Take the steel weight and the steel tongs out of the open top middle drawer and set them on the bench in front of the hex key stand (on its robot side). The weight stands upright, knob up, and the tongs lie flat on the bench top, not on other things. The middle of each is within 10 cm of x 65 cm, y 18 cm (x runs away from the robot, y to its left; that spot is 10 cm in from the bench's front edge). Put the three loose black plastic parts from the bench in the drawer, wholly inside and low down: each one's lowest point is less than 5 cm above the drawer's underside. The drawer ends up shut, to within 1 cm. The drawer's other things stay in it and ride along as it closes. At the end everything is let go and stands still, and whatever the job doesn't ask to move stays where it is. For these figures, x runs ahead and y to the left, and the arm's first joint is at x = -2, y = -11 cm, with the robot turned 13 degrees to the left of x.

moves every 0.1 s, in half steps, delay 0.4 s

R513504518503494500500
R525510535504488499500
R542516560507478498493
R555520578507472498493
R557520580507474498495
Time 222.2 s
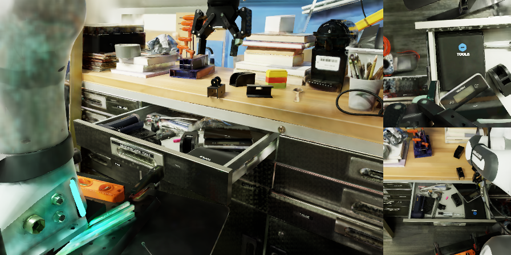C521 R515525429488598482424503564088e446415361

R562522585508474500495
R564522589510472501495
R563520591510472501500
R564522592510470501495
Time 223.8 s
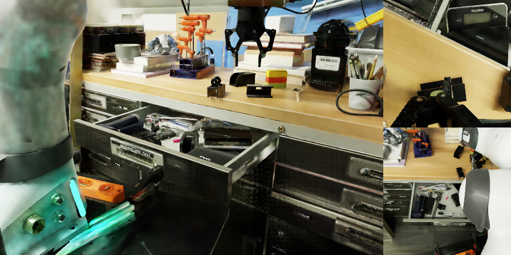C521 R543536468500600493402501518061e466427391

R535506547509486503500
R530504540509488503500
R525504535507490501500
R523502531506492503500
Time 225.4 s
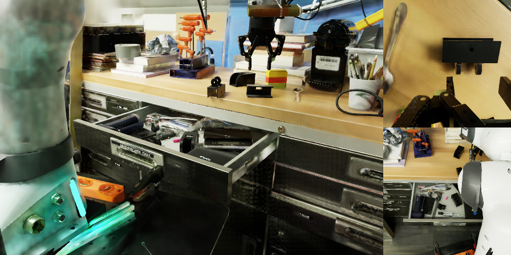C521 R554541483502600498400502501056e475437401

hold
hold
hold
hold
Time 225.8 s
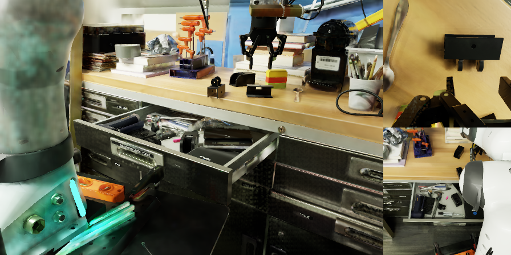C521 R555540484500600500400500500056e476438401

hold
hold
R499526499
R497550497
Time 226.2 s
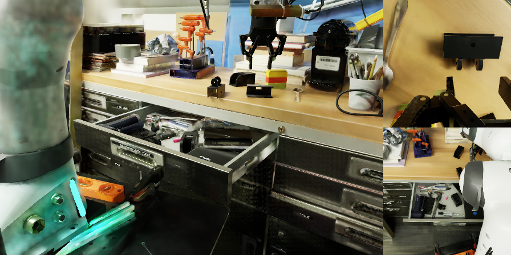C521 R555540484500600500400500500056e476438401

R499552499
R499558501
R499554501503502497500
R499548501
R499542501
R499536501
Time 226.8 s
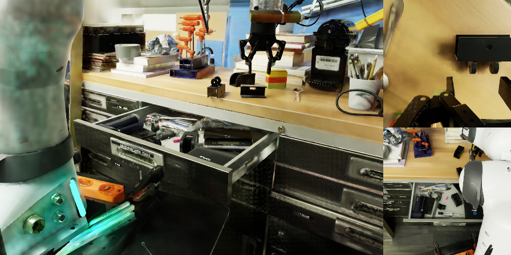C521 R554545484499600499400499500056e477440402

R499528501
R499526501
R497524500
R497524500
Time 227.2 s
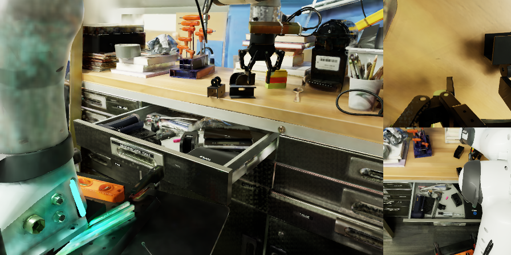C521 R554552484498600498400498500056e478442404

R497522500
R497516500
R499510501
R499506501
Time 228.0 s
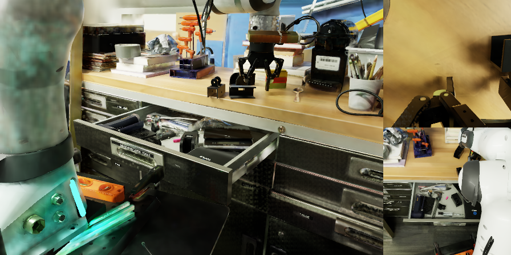C521 R554557484498600498400498500056e479444405

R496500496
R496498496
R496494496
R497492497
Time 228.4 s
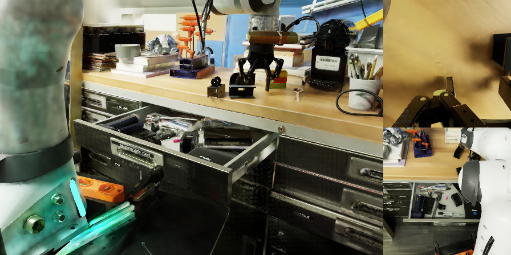C521 R554558485499600499400499500056e479444405

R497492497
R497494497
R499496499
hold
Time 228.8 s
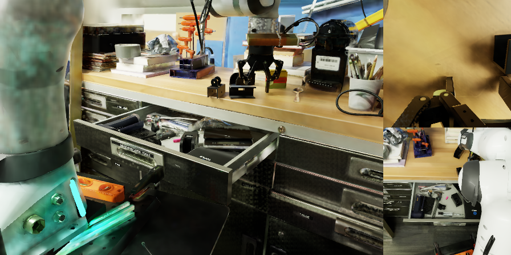C521 R554559484500600500400500500056e479444405

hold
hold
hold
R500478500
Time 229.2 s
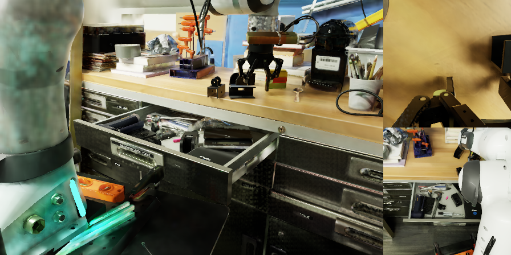C521 R554558484500600500400500501056e478443405

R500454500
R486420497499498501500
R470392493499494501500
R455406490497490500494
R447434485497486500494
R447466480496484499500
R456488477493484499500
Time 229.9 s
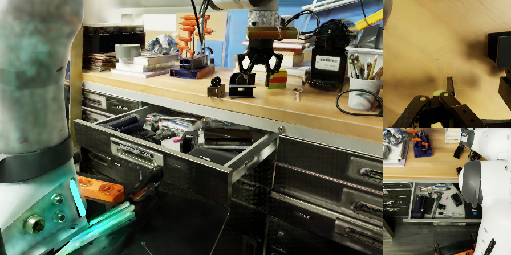C521 R553552484500600501400500501056e477441403

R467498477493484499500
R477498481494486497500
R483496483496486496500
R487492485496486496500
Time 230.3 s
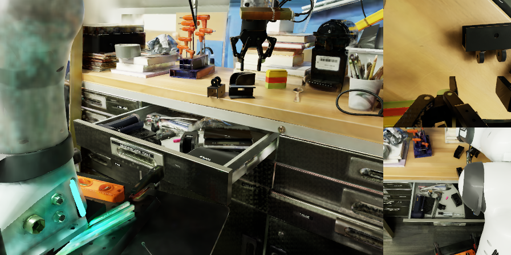C521 R546541485499600503400499497050e473435399

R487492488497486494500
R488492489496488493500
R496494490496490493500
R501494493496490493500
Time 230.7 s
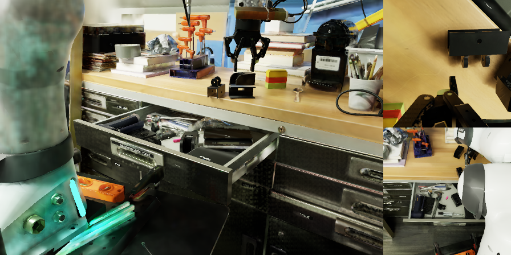C521 R541542483497600502400497494050e471432397

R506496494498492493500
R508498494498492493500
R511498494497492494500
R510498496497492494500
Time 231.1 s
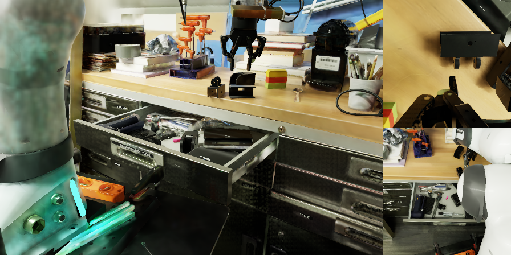C521 R539541482497600501400497491050e469431396

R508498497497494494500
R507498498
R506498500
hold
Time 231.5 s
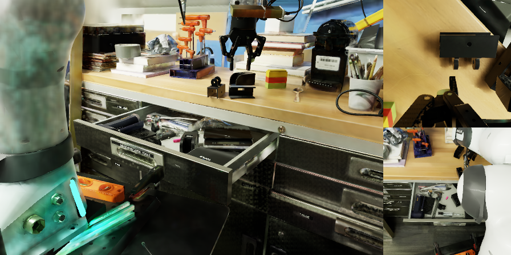C521 R539541482498600501401498490050e469431395

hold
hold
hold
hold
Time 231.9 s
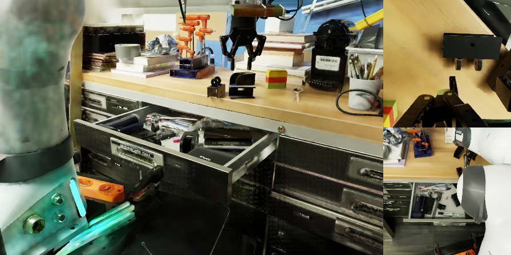C521 R539540482500600500401500488050e469431395

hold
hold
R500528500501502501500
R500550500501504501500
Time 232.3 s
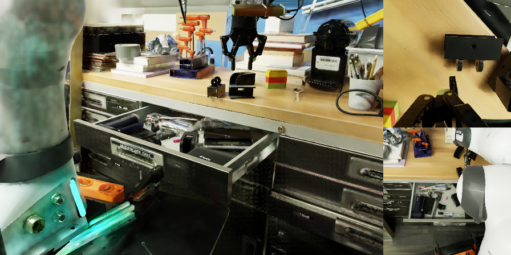C521 R540540481500600500401500488050e469431396

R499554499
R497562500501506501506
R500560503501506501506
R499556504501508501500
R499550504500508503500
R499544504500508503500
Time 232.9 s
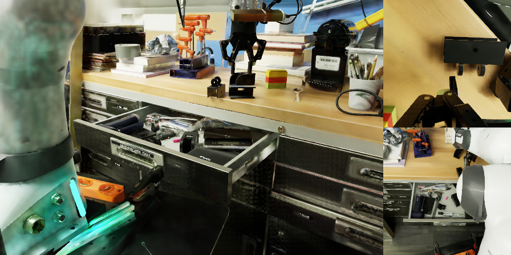C521 R540544481501600500401501488051e469431396

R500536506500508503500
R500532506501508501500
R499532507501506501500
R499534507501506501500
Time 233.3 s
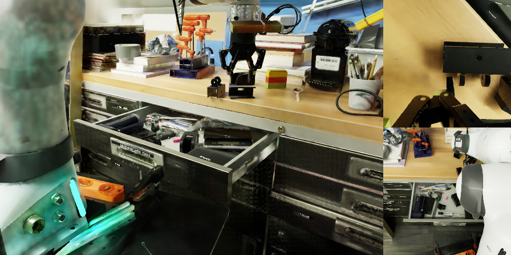C521 R539551480501600500401501488056e470433398

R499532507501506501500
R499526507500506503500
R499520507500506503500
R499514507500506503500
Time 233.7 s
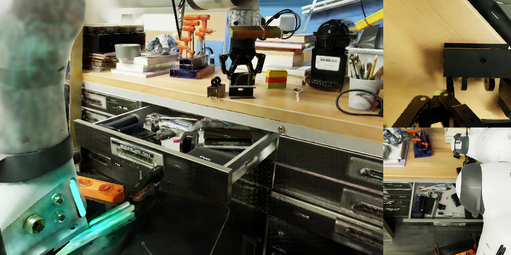C521 R540554480501600499401501488056e471434399

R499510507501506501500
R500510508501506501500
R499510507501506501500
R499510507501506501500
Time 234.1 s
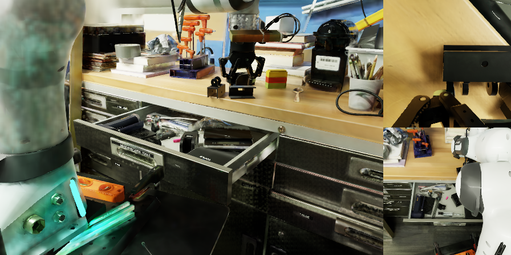C521 R540557480501600499401501488056e472435400

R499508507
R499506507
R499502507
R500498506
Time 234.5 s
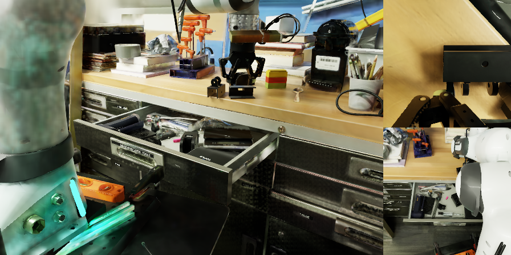C521 R540557480501600499401501490056e472435400

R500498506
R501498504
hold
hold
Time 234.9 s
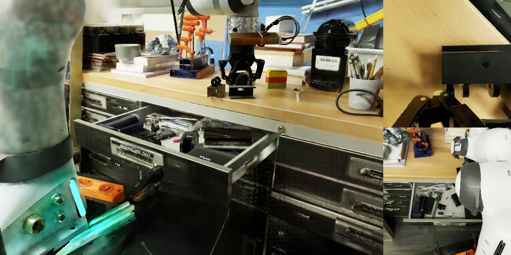C521 R539558480501600500400501491056e472435400

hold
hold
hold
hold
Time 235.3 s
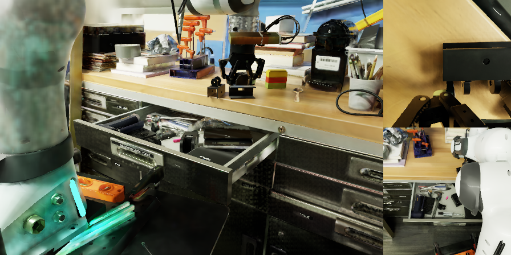C521 R540558481501600500400501492056e472435400

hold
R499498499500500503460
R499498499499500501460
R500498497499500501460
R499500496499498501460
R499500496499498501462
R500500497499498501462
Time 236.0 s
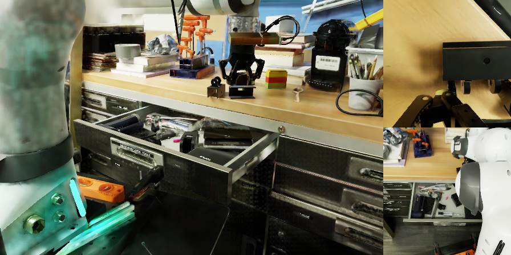C521 R540558481501600500400501492047e472436401

R500500497500498500462
hold
hold
hold
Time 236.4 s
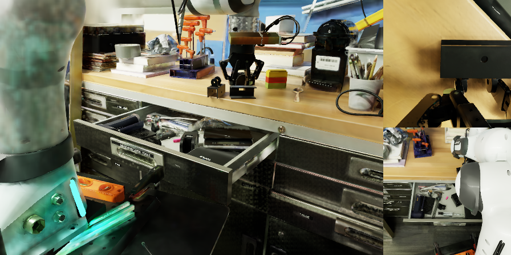C521 R539558481500600500400500492039e472436401

hold
R501476499
R501450499
R494410494
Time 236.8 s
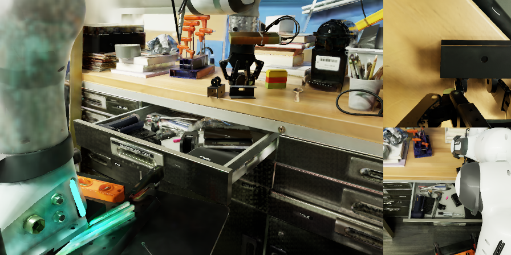C521 R539558481500600500400500491039e472436401

R486374489
R460392470500510500490
R438422452500522500490
R422462439499528499490
R410494430497532500490
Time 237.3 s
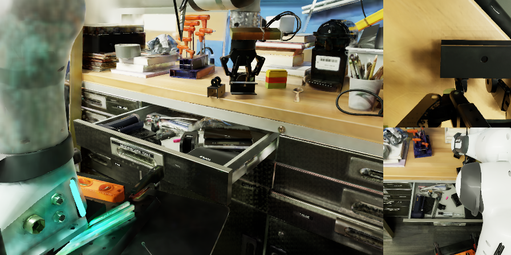C521 R540553482500600500400500491038e471434399

R402508428499534499490
R402512428501534496490
R427506443501526493490
R427508443501526493490
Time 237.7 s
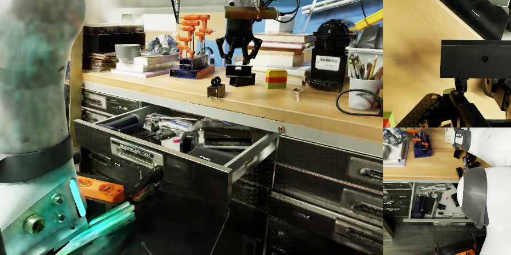C521 R534542478499600500400499499038e466428392

R428510442501528493490
R422518436501532493490
R440512447501524493490
R437518447501526493490
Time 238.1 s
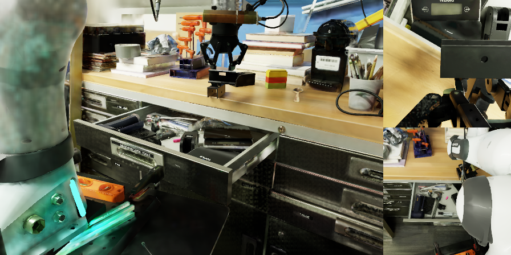C521 R523544470497600499401497512038e461423387

R437524447503528491490
R430534443503532491490
R443526453503524491490
R443530453501524493490
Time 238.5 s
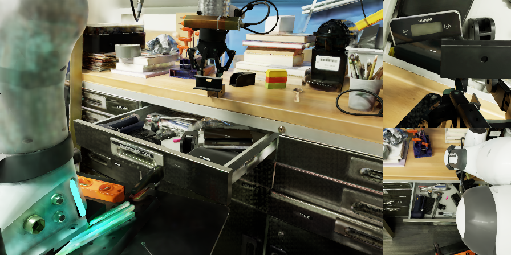C521 R513548464496600499403497524038e457421382

R444536452501526493490
R438546449501530493490
R451534458501522493490
R451540461501526493490
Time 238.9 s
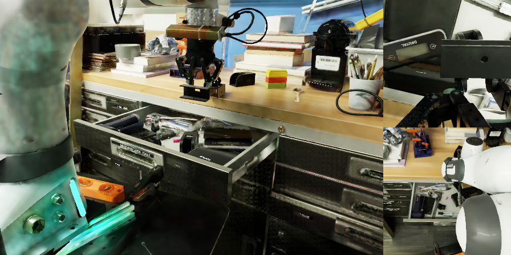C521 R505554458497600499407497536038e454419379

R453546463503530491490
R451552461503534491490
R453568463501524493490
R457580467503514494490
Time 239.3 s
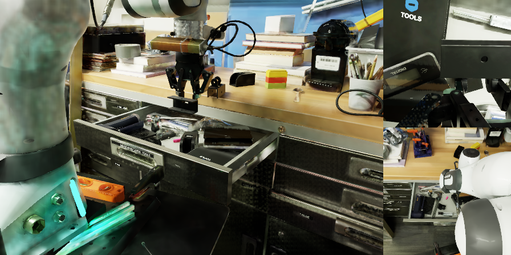C521 R498561453497600499412498547038e453419378

R468568478501508496490
R480576486501506496490
R489578495
R493570499
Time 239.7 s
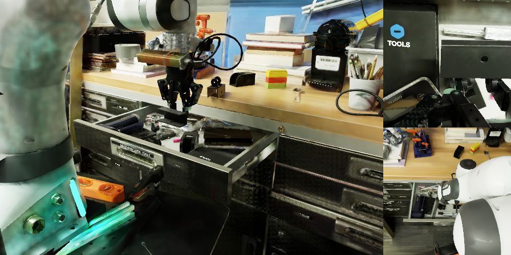C521 R492568448498600499419499558038e453419380

R494568500
R494560503
R496544507
R497538509
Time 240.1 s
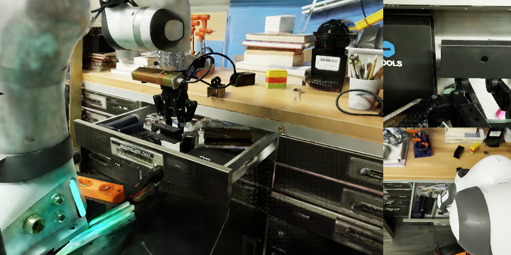C521 R489579445499600499420499559038e456422386

R499532510
R499528510
R500520508
R499518507
